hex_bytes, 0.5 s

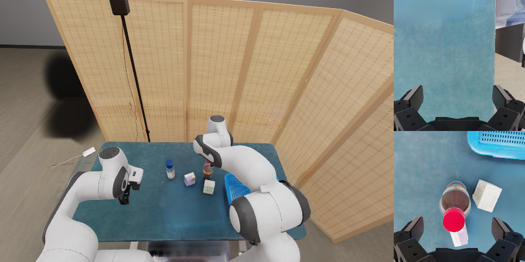R 113 897 630, -1 100 -1, 13 -1 -99, 85. L -293 857 391, 0 100 0, -4 0 -100, 85. Camera 1155, 3 72 69, 100 -3 0

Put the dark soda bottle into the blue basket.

8038067FD800800800016800800800800800800002
